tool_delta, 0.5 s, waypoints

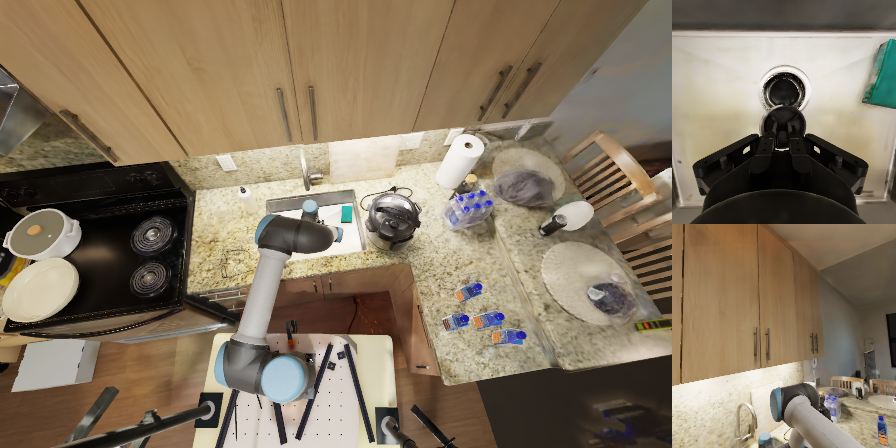R -128 1437 703, -1 100 8, 99 -1 14, 13. Camera 1347, 0 89 45, 100 0 0

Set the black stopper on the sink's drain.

R533503511500499500487
